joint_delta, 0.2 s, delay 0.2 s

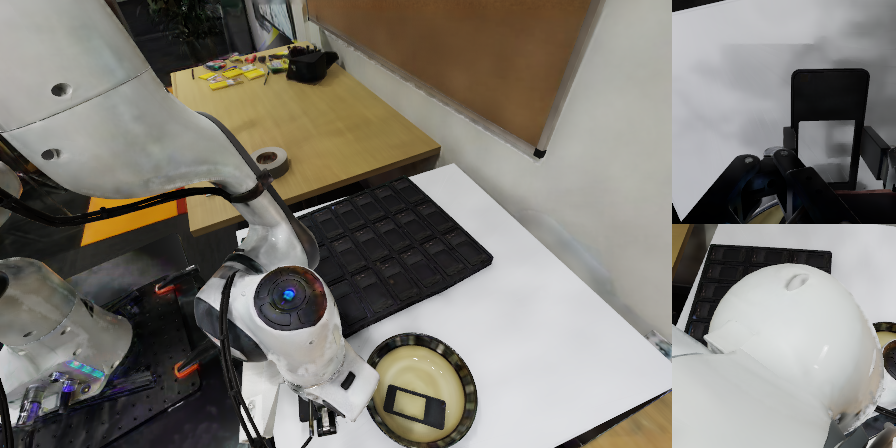R joints -29 26 -10 -142 22 167 -37, 332 -309 84, -1 1 -100, 40 92 1, 51. Camera 304 -496 696, 31 63 -71, 85 -52 -10

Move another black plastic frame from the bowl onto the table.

R487536525484593559585484
